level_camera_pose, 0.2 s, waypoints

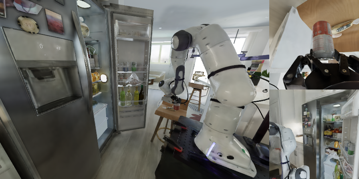R 491 411 888, 69 66 29, -45 8 89, 66. Camera 1203, 1 31 95, 100 -3 0
R623603472569566529455508589066

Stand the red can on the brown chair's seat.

R627610479571565527461504592026
